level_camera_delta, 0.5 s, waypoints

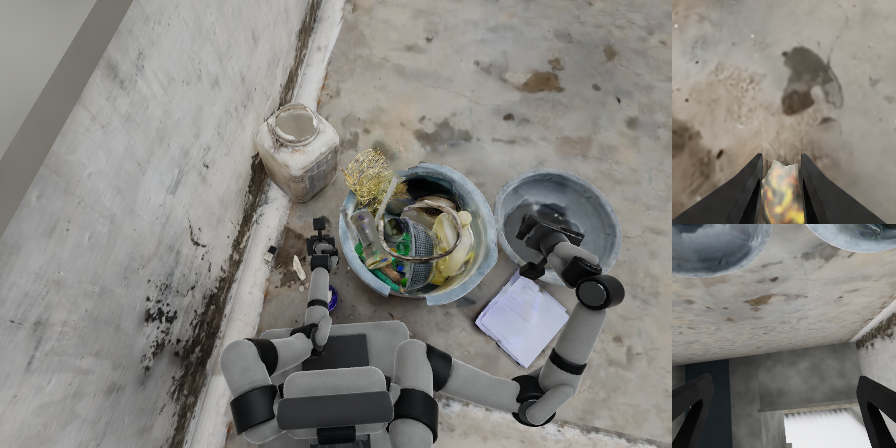R 511 881 337, 18 64 75, -93 -13 34, 89. L -68 1372 473, -7 76 64, 100 1 9, 24. Camera 1404, -1 93 36, 100 1 0

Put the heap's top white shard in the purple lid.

R500499500500499500500 L496491494500504499497
